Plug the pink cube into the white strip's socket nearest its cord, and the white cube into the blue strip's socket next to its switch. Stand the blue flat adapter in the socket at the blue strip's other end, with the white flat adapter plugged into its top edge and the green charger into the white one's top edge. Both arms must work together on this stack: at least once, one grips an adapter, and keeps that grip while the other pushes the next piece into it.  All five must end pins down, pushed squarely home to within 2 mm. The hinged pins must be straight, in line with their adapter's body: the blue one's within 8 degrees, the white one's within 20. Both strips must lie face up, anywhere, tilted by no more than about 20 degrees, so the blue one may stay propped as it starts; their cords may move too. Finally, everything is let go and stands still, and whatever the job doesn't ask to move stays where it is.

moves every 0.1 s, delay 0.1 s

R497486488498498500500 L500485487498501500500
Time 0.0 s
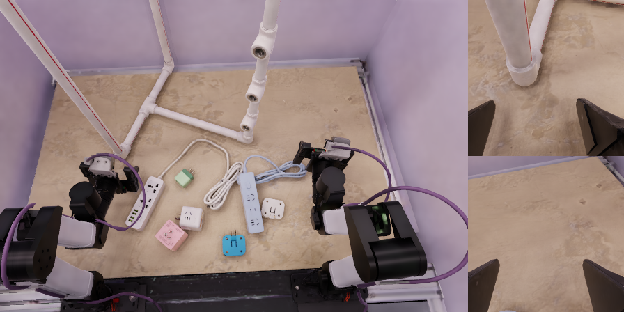C566 R565706356513512598599509486089 L416718346511525596599501488089

R493472475495497501500 L500470475496502500500
R488465469490493502500 L507463466490506499500
R483469470484489503500 L514469464484510499500
R478495472473486503500 L522497459472514500500
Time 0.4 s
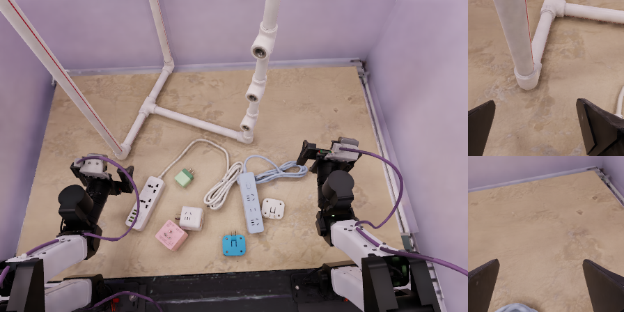C566 R564693350510509599599510489089 L416704341512521597599502487089

R475510474466484504500 L527515457464516501500
R472513470464484505500 L530517453462516503500
R471508468465484506500 L534511451465517504500
R470503466467485507500 L534504450468517506500
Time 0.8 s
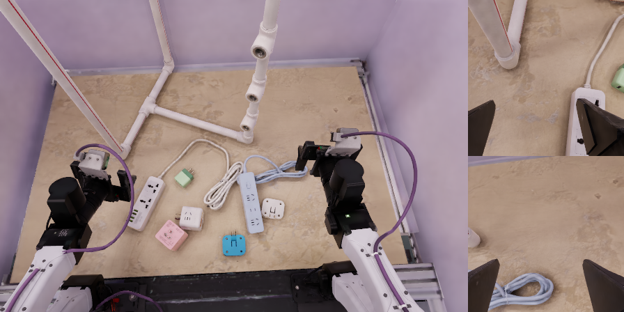C566 R558688344496532595599511500089 L423701332523544587597497476089

R469500465469486508500 L532501450470516507500
R467500464470486508500 L530499451472515509495
R466500464470487509500 L527497452474514511495
R466500464470488509500 L525498454475513513495
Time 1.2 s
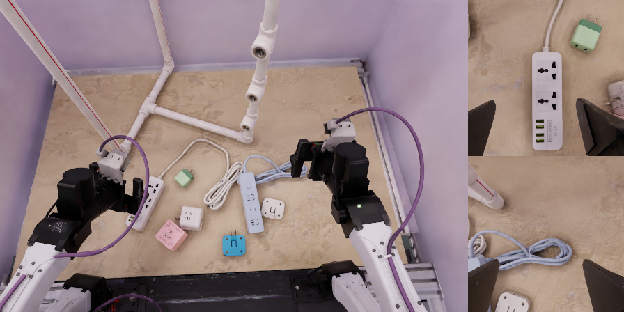C566 R550685336482555582598517510089 L435700321534565568592493461087

R466499464471489509500 L523498455476511514500
R467503464472490509500 L522497455477510515500
R468507464472490509500 L521496456479509516500
R478507472479494507500 L511497469485505512500
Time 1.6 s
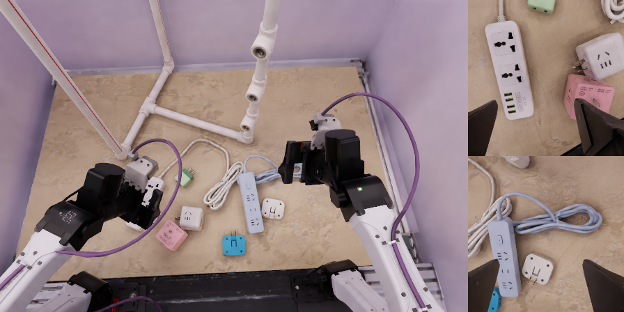C566 R541685328470573562595526515089 L446699309534582546585494448084

R486502481487496505500 L509498472487504512500
R492496489494499504500 L507498475489503511500
R494492495498499503500 L512496476490504511500
R495491499 L510495482493503508500
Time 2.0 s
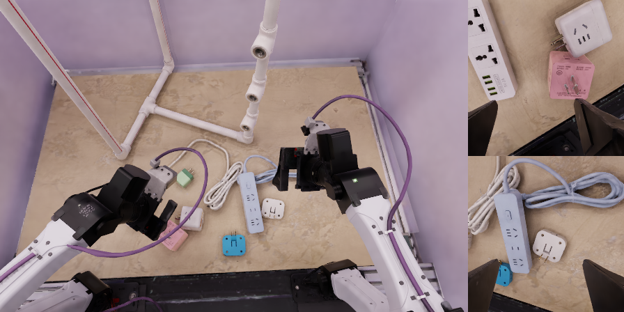C566 R538689322466580549594532514089 L451699300527591532581496442084

R495490500 L506497486494502508500
R496492501 L504497488495501507500
R497496500 L506497488496502507500
L506497489497502506500
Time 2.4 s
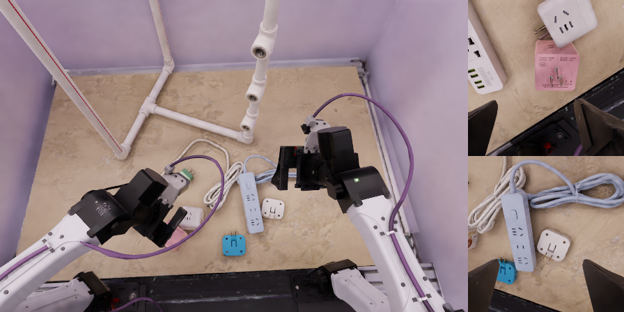C566 R537686322464579549593533514089 L454700296522594524579498439084

L505497490497502505500
L504496492497502504500
L505496493497502504500
L505496492497502504500
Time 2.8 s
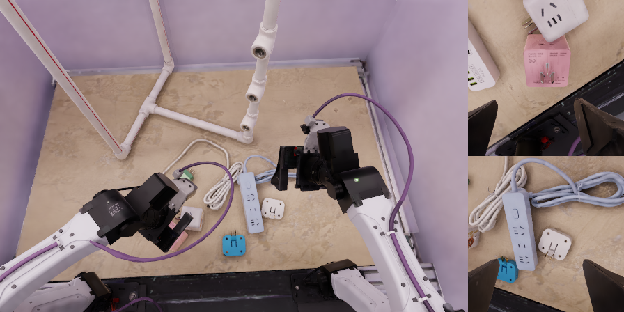C566 R537686322464580548593534514089 L456701293518596521577499436084

L504496494498501504500
L501495496
L500494498
L500494499
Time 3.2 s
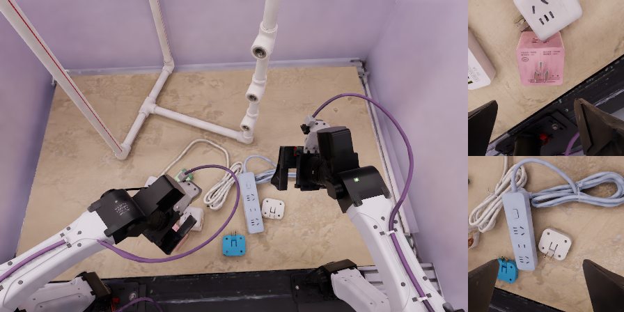C566 R537686322464580548593534514089 L457701292516597518576500435084

L500494499
L500495499
L500496499
L500498499
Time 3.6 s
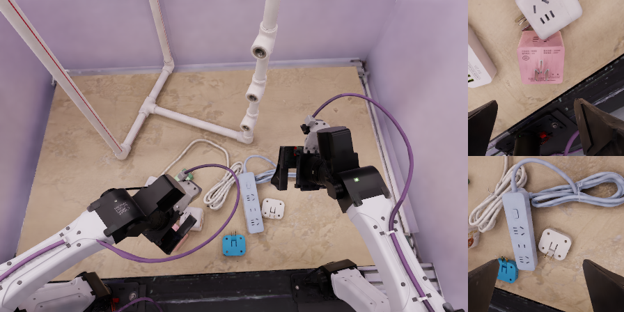C566 R537686322464580548593534514089 L457700292516597519576500435084

hold
hold
hold
hold
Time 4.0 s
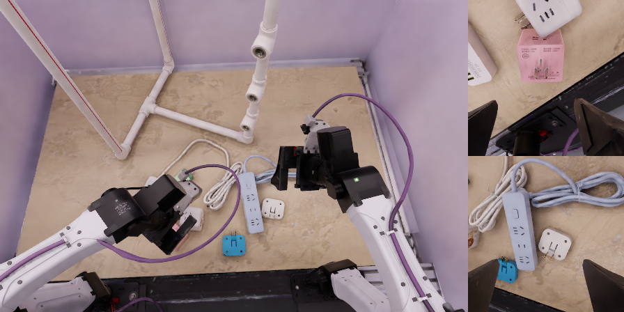C566 R537686322464580548593534514089 L457700291515597518576501435084

L502514502
L503529503500500498500
L505540503
L504537502
L507530505501499497500
L508525507502499496500
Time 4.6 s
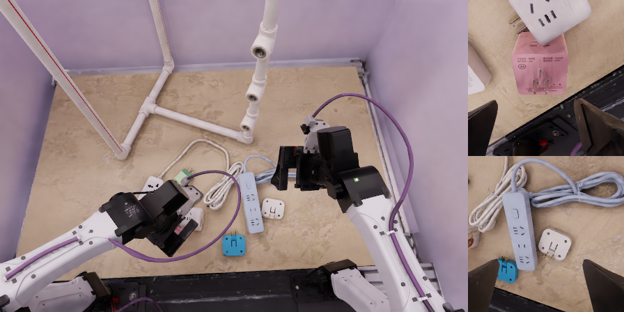C566 R537686322464580548593534514089 L457708291513598517576501435084

L507526505502499496500
L505525504501499497500
L504522503501499497500
L504518503501499497500
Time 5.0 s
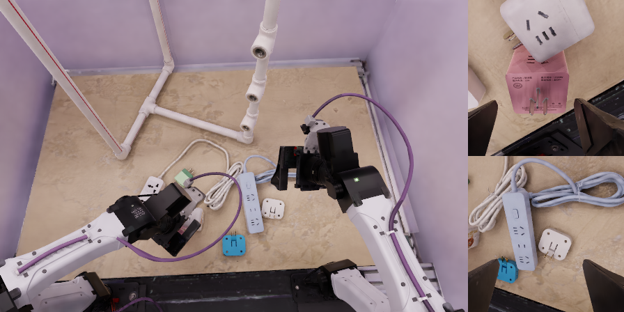C566 R537686322464580548593534514089 L458714292515597518577500436084

L503517502
L502516502
L501517501
L500516500
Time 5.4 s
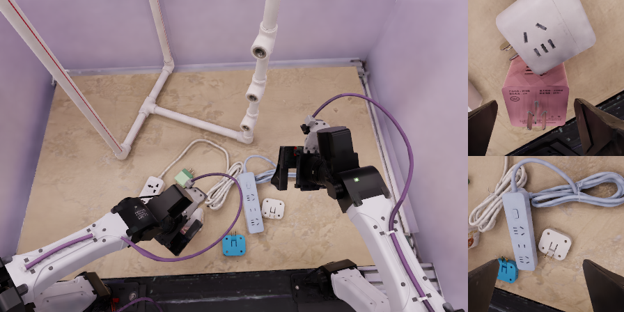C566 R537686322464580548593534514089 L459717293516597519577500436084

L499513500
L499510500
L499508500
L498508499
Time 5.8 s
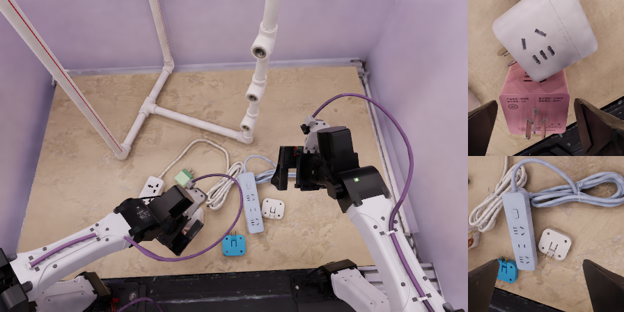C566 R537686322464580548593534514089 L460719293517597520577500436084

L498509498
L498508498
L498507499
L499504500
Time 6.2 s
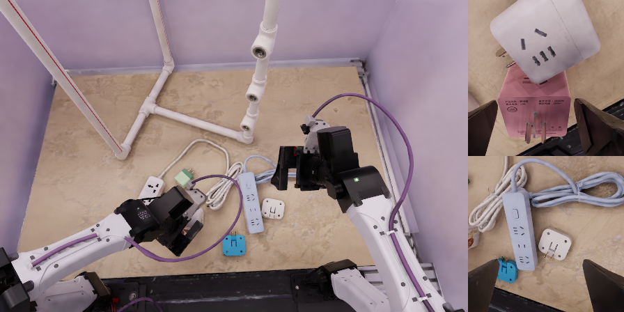C566 R537686322464580548593534514089 L459720293516597519577500436084

hold
hold
hold
hold
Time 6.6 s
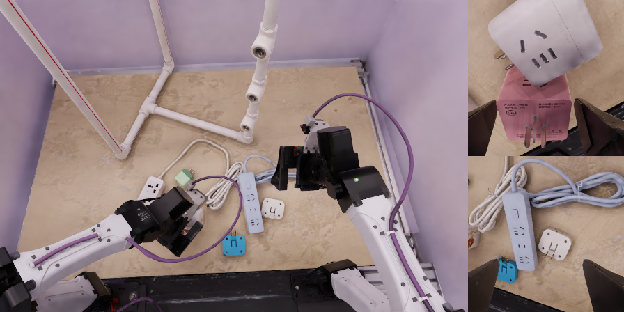C566 R537686322464580548593534514089 L459721293517597520577500436084

hold
hold
L500500499499500500462
L500500499499500500462
L500500499499500500473
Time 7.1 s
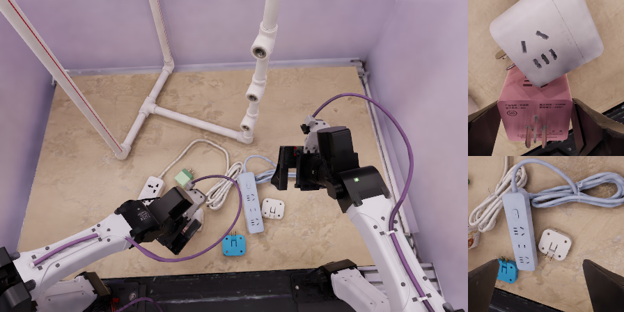C566 R537686322464580548593534514089 L459721293517597520577500436067

L500499499499500500487
L500499499499500500487
L500500499499500500487
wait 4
R490490499506503504500 L494486500499496497490
R479479497512507508500 L487472501499492494490
R470473496517509513500 L478465505498486490490
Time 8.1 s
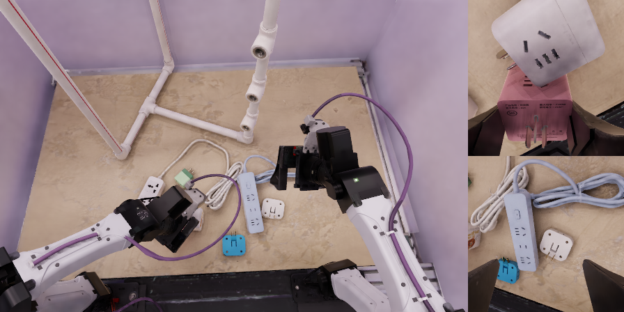C566 R535685322462578550593535515089 L458721293517597518578498438060

R470473495517512516500 L475460510500482486490
R472481498514514518500 L475461514501481483490
R473485501512514520500 L476465514500481483490
R473488503511513522500 L479466514499483482490
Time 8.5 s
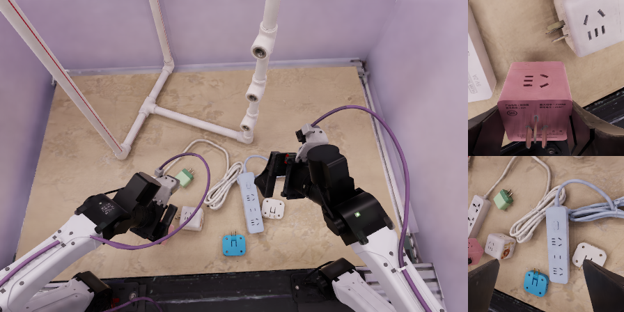C566 R524676318454561564587546519089 L449711296525594522589487456060

R474486504511513524500 L481465514499484481490
R474483505511512526500 L485461517500486480490
R474482505510511527500 L489457520502487478490
R475483505509510528500 L494454521504489477490
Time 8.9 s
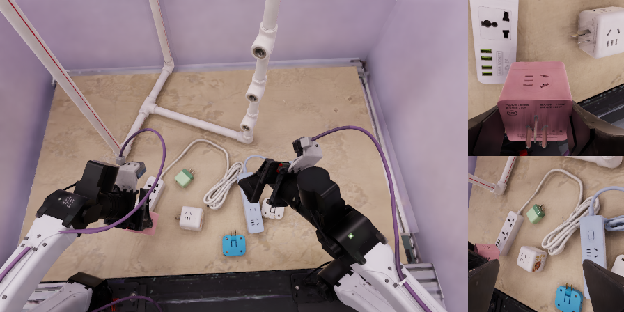C566 R515673316448547571578559519089 L440705300533591525594473478060

R476483505508509528500 L498453521505490476490
R476484505507508529500 L505451521506491476490
R477483505507507530500 L510450521506491475490
R478483504506506531500 L519450521507491474490
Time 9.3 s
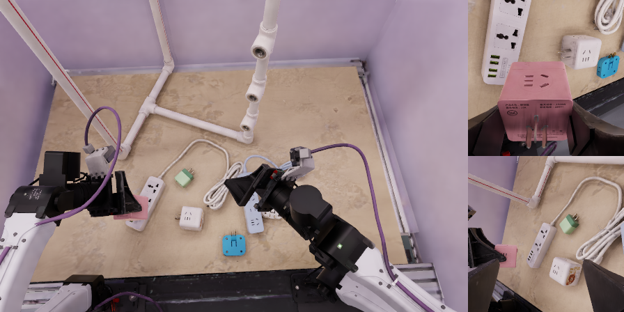C566 R505670314441527576561577520089 L436693307546582535588452495060

R478483503505505531495 L525451520506491473490
R478482502504503532500 L532453519508491472490
R478485502503502531500 L535451521511490471490
R480488501502501531500 L539451519514490470490
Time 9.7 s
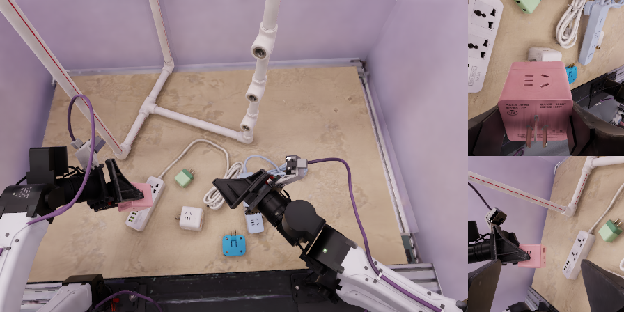C566 R496666313437508577538590522084 L441685312558570542575434505060

R481486500502500532500 L542456514514492469490
R483487499501500533500 L545460512513494469490
R484487497501499534500 L544459513514494469490
R493484497502500527500 L544457514517495469490
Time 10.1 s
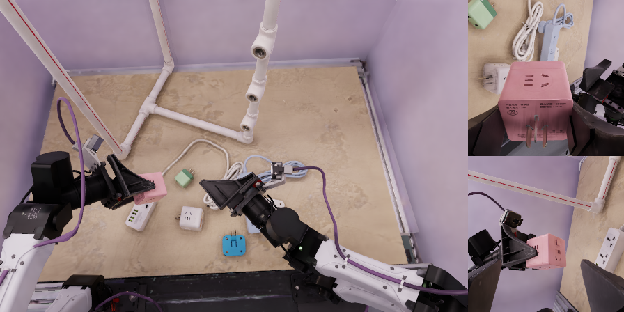C566 R487669313434496575517597519084 L451678314568551552556417507060

R502482498503501520500 L543455513519495468490
R510479499503502514500 L540454513521495470490
R510486499502502509500 L534453514521494472490
R509497499500502504500 L527452514521493475490
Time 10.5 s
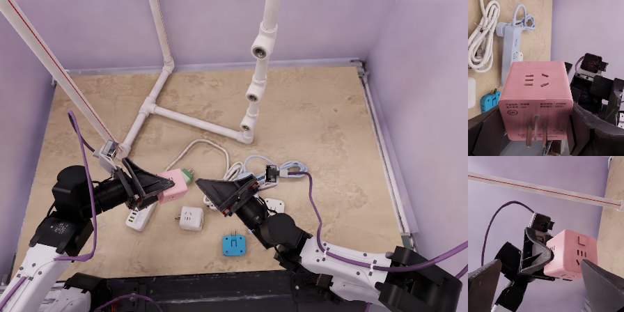C566 R484665313436484575499598521084 L464676315577530556534406503060

R508501500 L516456513519493481490
R506503500 L512460511517494483490
R504503500 L511463509516495485490
R502503500 L512468506515496486490
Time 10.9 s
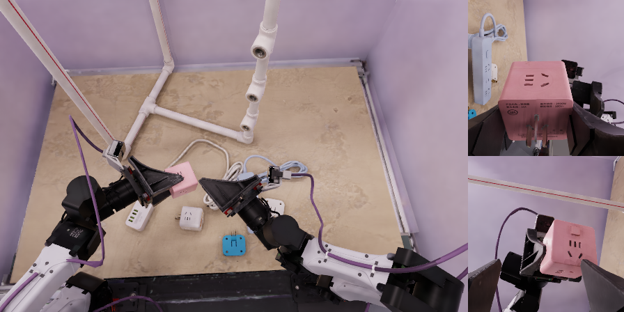C566 R486664312437482576496598521084 L470671317579514560520402496060

R501503500 L511471504514497487490
L509470503515496488490
L508469503515496488490
L508469502515497488490
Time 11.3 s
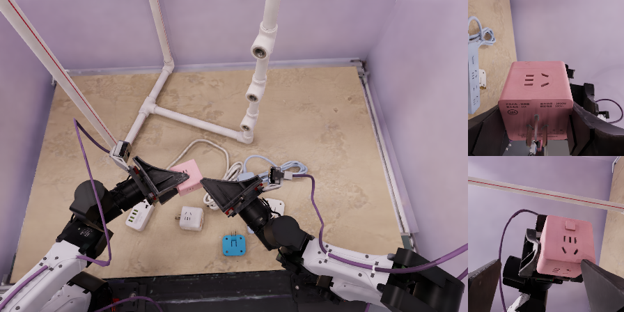C566 R487664313438482576497598520084 L474670318579506561514401492060

L507471501513498489490
L505473499512498490490
L502473498511498492490
L501474497511498493490
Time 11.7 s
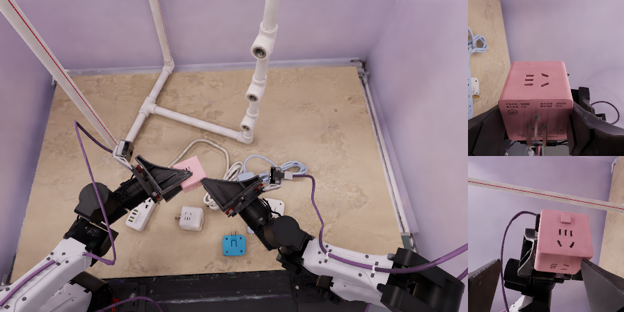C566 R487664313438482576497598520084 L476669319578501563510401489060

L501475497510499494490
L500476497510499494490
L500478497509499494490
L499481498508499495490
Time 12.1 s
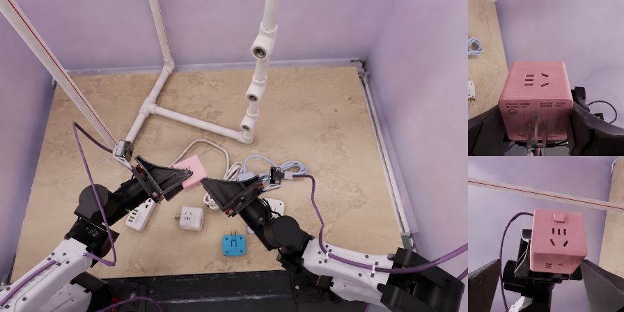C566 R487664313438482576497598520084 L476667319578497563508401486060

L498485499506499496490
L498490500504499498490
L498495501
hold
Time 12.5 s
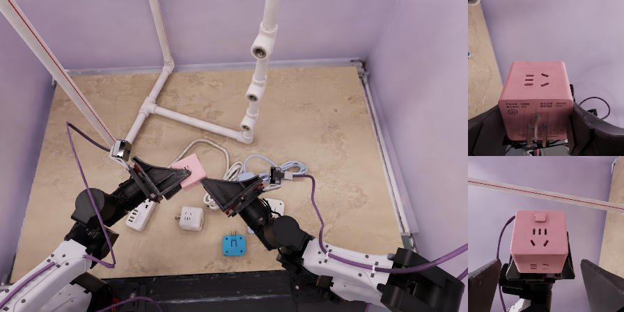C566 R487664313438482576497598520084 L476662318578490562504402479060

L500502502
L500503502
L500503502
L500503502
L500502502
L500502502
L500502501
L501502501
L501502501
R494497507 L500502501
R489494512500501500500
R486492515
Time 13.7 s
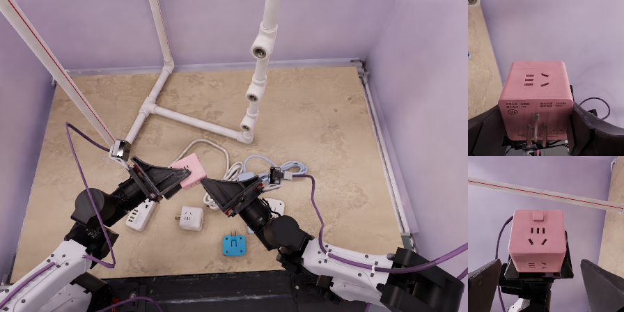C566 R486665313437483576498598520084 L476663318577490563504402480060

R490488513
R493487512501502503500
R494488511501502503500
R493489512501502502500
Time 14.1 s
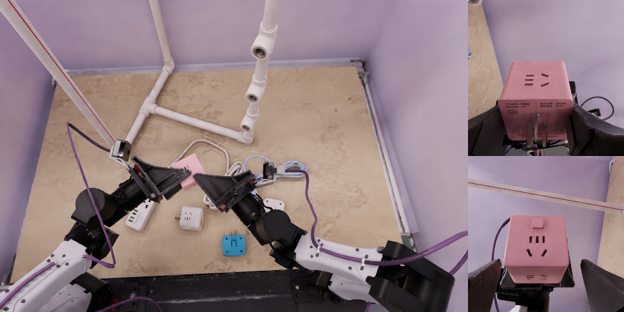C566 R483665315437484576499598519084 L476663318577491563505402480060

R494488512501503503500 L500498500
R495486512501503503500
R495487512501503503500
R496487512501503503500
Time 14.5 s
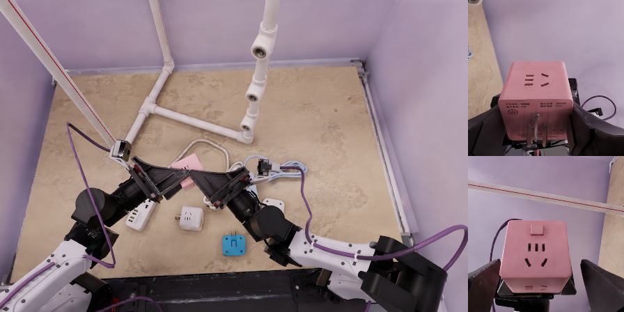C566 R480664317438484576499598519084 L476663318577491563505402481060

R498490510501503502500
R500491509501503502500
R501492507501502502500
R501492507501502502500
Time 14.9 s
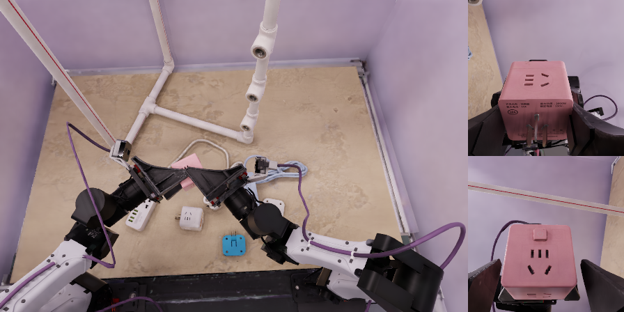C566 R479663318438484577498598519084 L476663318577491563505402481060

R501492507501502502500
R501491506501503502500
R501492505501502502500
R501495503
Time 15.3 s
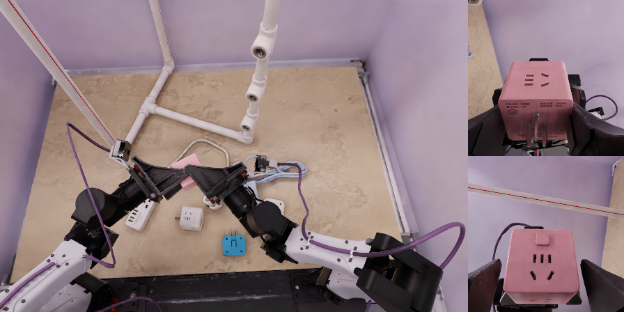C566 R479662319439483577498598520084 L476663318577491563505402481060

R502498502
R502499501
R501499501
hold
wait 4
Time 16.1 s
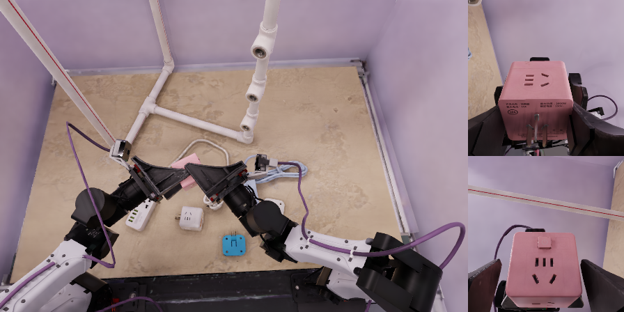C566 R479661320439483578497598520084 L476663318577491563505402480060

hold
R500499500500500501462
R500499500500500501462
R500499500500500500474
R500498499500500501480
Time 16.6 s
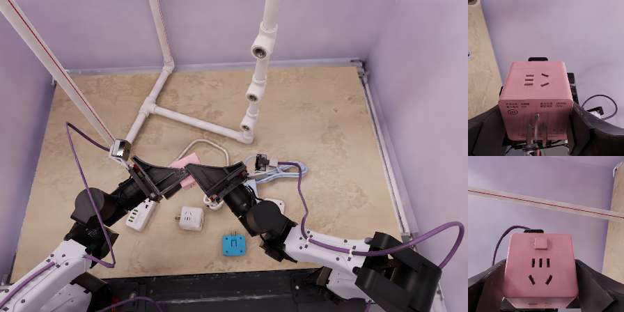C566 R479662320440483578498598520068 L476662318577490562504402480060

R500498499500500501480
R500498499500500501479
R500498499
R500498499
R500498499
R500498499
R500498499
R501498500
R501498500
R501498500
R501498500
R501498500
R501498500
R501498500
R501498500
R501498500500500500514
R501498500500500501510
R501498500500500500509
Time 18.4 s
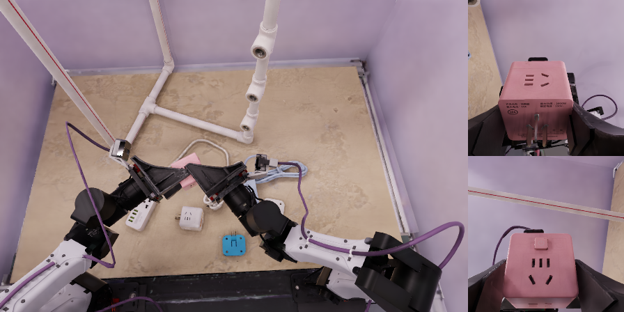C566 R479661321440482578497598520073 L476662318577490562504402480060

hold
R497504499501498497500
R497506499500498497500
R499506500
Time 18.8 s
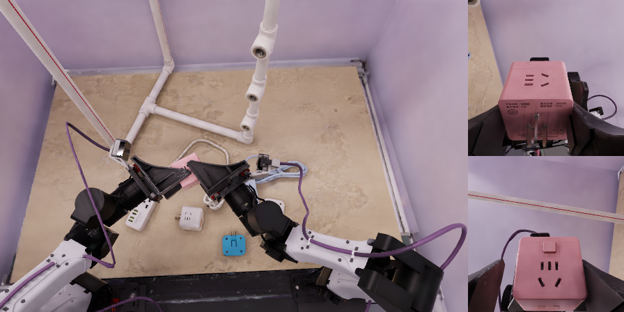C566 R480660321442481579494598520077 L476662318577490562504402480060

R500507501499499498500
R501507501
R501507501
R500507501
R500507501
R500507501
R500507501
R500507500
R499507499
R499506499
R500506500
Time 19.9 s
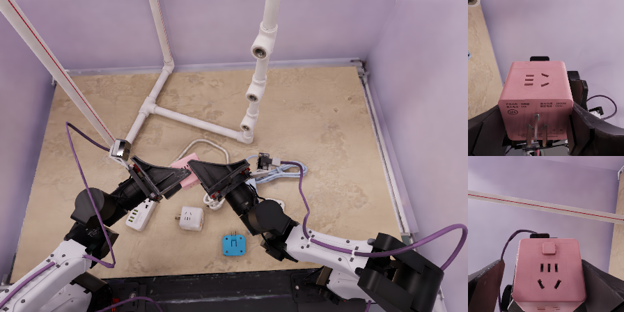C566 R480660321441481579495598520077 L476662318577490562504402480060

R500506500
R501505500
R501504500
R501504500
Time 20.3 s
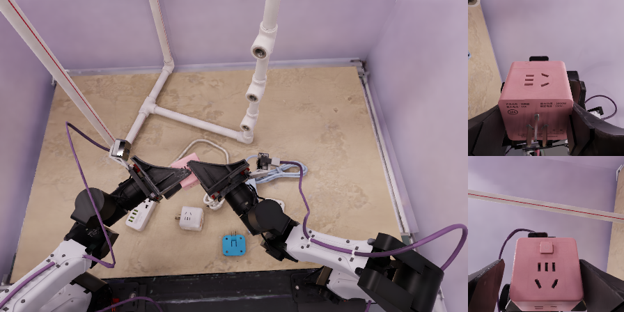C566 R480660321441482578495598519077 L476662318577490562504402480060

R500502500
hold
hold
hold
R500500500500500500469
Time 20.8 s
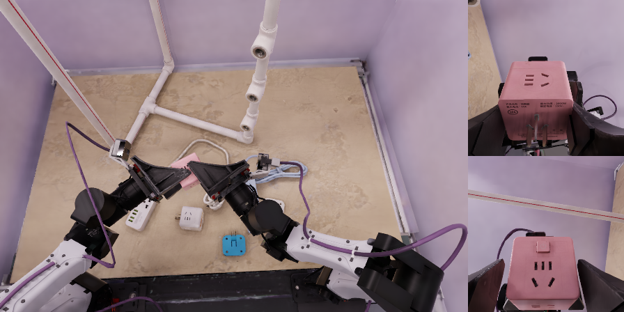C566 R480661321440482578496598519077 L476662318577490563504402480060

R500500500500500500469
R500500500500500500478
R500498500501500501487
R500498500501500501487
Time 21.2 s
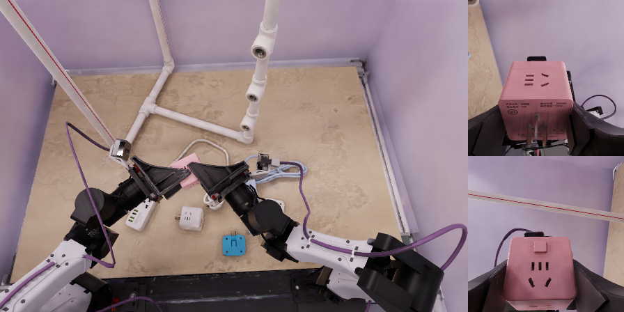C566 R480662321440483578496598519060 L476662318578490562504402479060

R500498500501500501487
hold
hold
hold
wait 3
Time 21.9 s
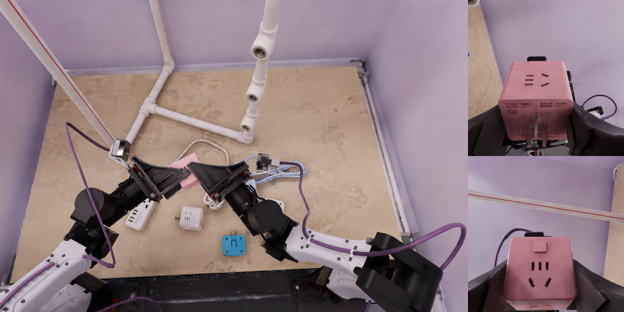C566 R480662321440483578496598519060 L476662318578490562504402479060

hold
R500498500
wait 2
R501498500
hold
R500498500
R500498500
hold
L500500500500500500524
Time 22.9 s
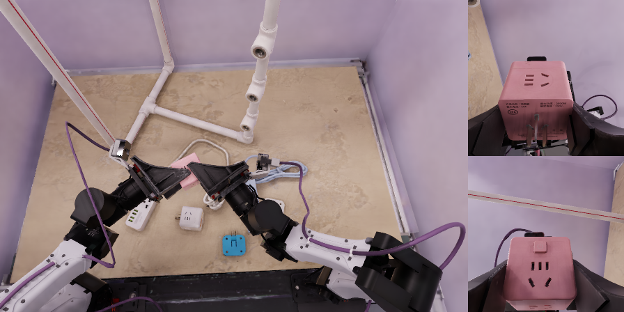C566 R480662321441482578496598519060 L476662318577490562505402479060

L500500500500500500524
L500500500500500500521
hold
hold
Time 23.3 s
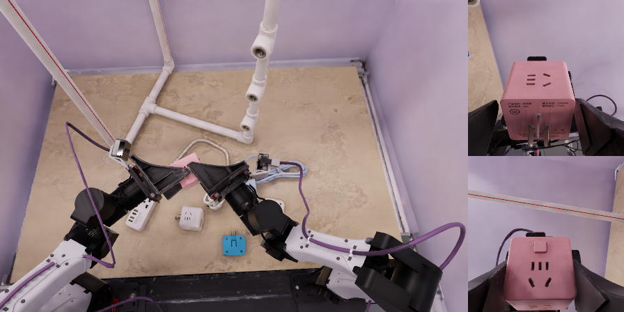C566 R480661321441482578495598519060 L476662318577490562504402480083

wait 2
L488502492
L477503484
R499500500500500499490 L468505477
R498500500500500497490 L467504472500502501500
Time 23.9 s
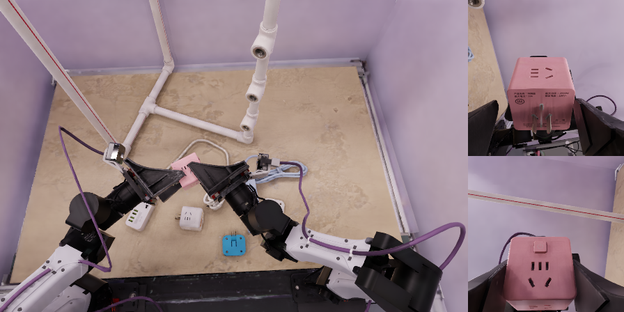C566 R480661321441482578495598519060 L472662316576489565504402479083

R491502502502499490490 L470513479496501509500
R484505504503498482490 L471523488493498517500
R478506505505496477490 L471532497489497523500
R475506505506495474490 L471534501489497527500
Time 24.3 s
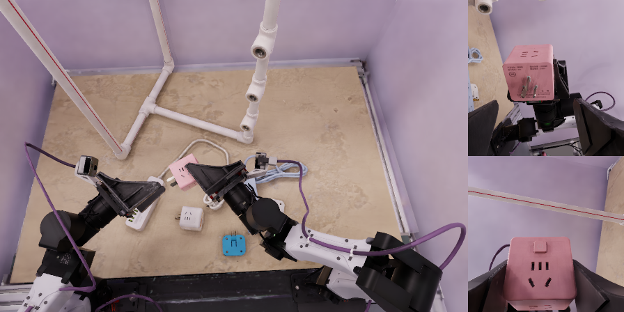C566 R478663321438486577503598520060 L460662311572492569511403477083

R475513505506494472490 L470535505488499528500
R475520505506494470490 L469537504488501528500
R482519504504496476490 L480530499491503520500
R484519503505495477490 L481530499491505519500
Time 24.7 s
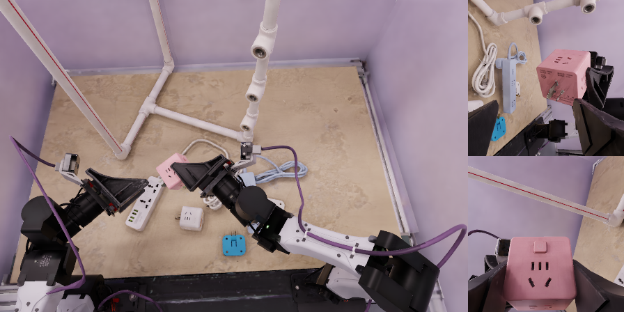C566 R471664323432495573523593528060 L448670315564516575535407490083

R484516503506495478490 L480529499491506519500
R485510504506495482490 L481519502494506516500
R484509504506495482490 L476521506493506516500
R485510503507494482490 L476524504492508515500
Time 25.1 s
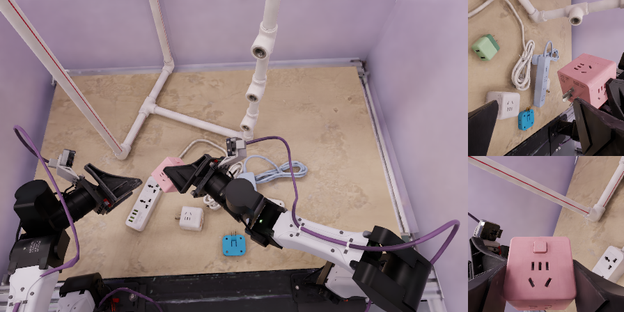C566 R467669323428504569538586534060 L440680317559535573550413501083

R484509504507494482490 L476522505492509514500
R484510504508493483490 L474521508493509513500
R484510503508493483490 L475524507493511511500
R484510503509493483490 L473525508493511510500
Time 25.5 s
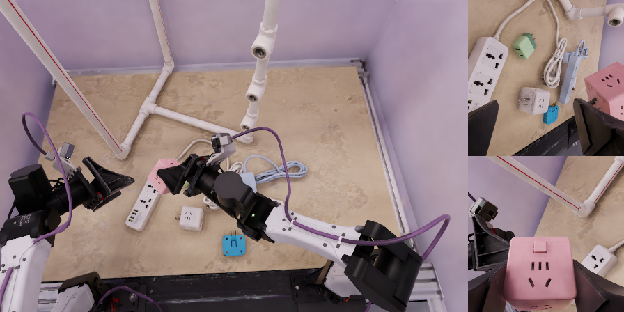C566 R462673324425511565548577541060 L431689320555552565561421511083

R488506503507495488490 L482513505497510507500
R488505502508494488490 L483512506497510504500
R487505502509493488490 L482514507497511503500
R483506503510492487490 L475519512495510502500
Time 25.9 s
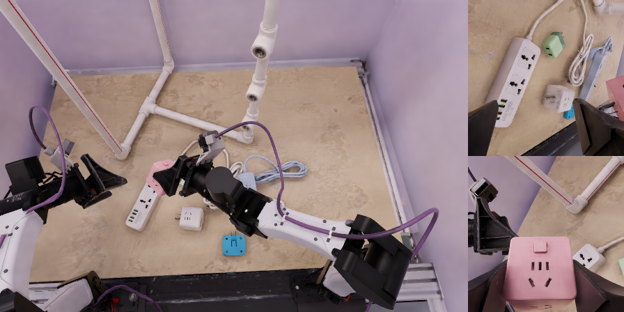C566 R459677324423517562554568549060 L423697322554561558567427514083

R482507503511491487490 L473524513494510499500
R482508503512491487490 L474524512495511497500
R482508502513490487490 L475522512497511496500
R479510503515489486490 L486511508499509496500
